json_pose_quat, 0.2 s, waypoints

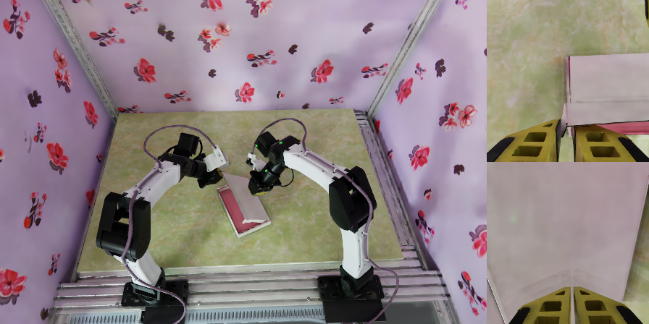R 299 -11 106, -20 47 -86, 33 -80 -51, 0. L 364 105 130, 26 -61 -74, -94 -35 -4, 10. Camera -150 43 986, 55 -2 -84, -3 -100 1
{"right": {"position": [0.299, -0.011, 0.106], "rotation": [0.256, -0.947, -0.189, 0.052], "gripper": 0.000}, "left": {"position": [0.364, 0.105, 0.130], "rotation": [0.187, 0.763, -0.539, 0.304], "gripper": 0.010}}

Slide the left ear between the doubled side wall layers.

{"right": {"rotation": [0.255, -0.947, -0.188, 0.049]}, "left": {"position": [0.364, 0.107, 0.128], "rotation": [0.189, 0.771, -0.530, 0.299], "gripper": 0.009}}
